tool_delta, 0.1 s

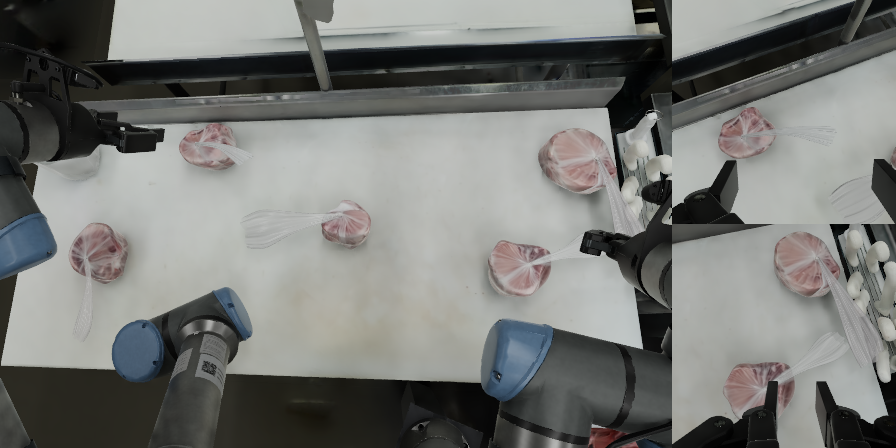R 316 642 114, 11 92 37, 97 -1 -25, 26. L -401 587 311, 20 87 45, 92 -1 -38, 87. Camera 1004, -13 97 23, 99 13 0

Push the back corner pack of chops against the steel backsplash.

R532514558504491491501
